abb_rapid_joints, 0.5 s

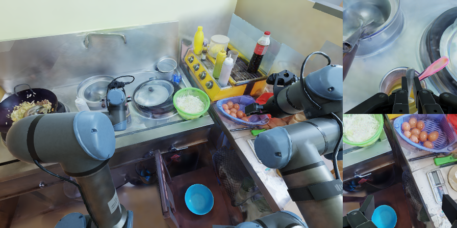R joints -72 -54 -111 -76 83 16, 376 -358 373, 49 2 -87, 0 -100 -3, 88. L joints -82 -108 -115 -4 98 -9, 675 296 121, 64 22 -73, 33 -94 0, 10. Camera -72 -43 859, 67 3 -74, 5 -100 0
T_ROB_R: MoveAbsJ [-72.2,-54.1,-111.4,-76.2,82.8,15.9], vmax, fine, tool0;
T_ROB_R: g_MoveTo 87.6;
T_ROB_L: MoveAbsJ [-82.4,-108.2,-115.2,-3.9,98.0,-9.4], vmax, fine, tool0;
T_ROB_L: g_MoveTo 9.8;

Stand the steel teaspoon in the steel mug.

T_ROB_L: MoveAbsJ [-82.4,-111.1,-117.2,0.6,98.0,-9.4], vmax, fine, tool0;
T_ROB_L: g_MoveTo 0.1;
